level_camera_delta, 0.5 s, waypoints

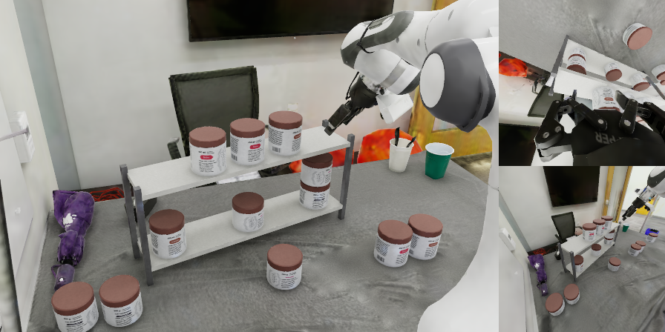R 235 481 1102, -41 85 33, -63 -1 -77, 88. Camera 843, 0 48 88, 100 0 0

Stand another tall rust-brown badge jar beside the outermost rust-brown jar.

R413441487505509505500
